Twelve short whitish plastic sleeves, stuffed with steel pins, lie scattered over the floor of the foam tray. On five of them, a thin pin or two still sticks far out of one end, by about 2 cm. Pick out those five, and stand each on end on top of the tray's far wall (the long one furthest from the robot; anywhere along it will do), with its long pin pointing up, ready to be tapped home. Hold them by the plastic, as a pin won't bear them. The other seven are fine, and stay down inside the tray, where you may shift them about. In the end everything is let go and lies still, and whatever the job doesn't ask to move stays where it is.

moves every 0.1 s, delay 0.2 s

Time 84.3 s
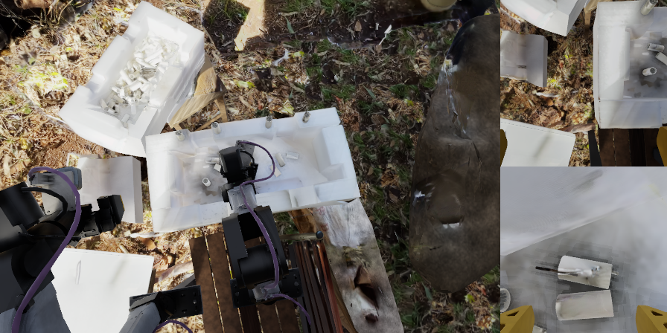C577 R494731304500584554598512482062 L420647261492588547599500516093

R498517502
R498517502
R498515501
R498512501
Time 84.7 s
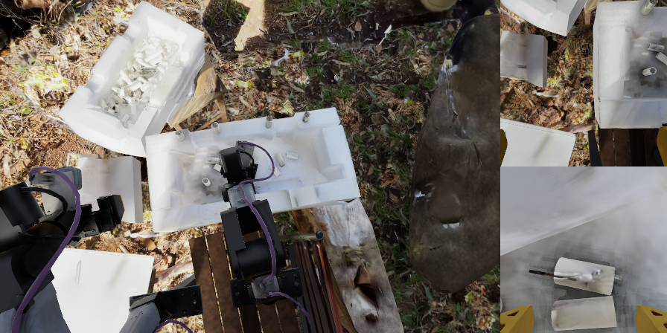C577 R494734305500584554598512482062 L420647261492588547599500516093

R498509501
R498508501
R498509500
R498509500
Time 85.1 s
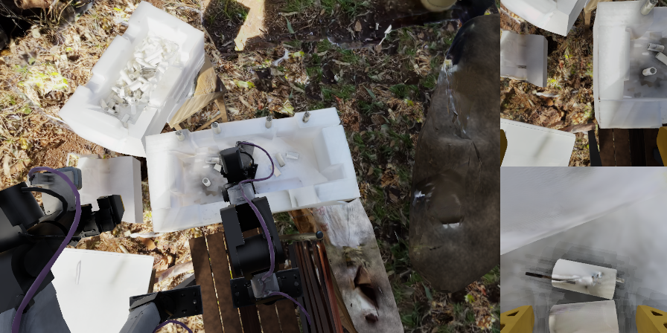C577 R494736305500584555598513482062 L420647261492588547599500516093

R498507500
R498502501
R498499502
R498498502
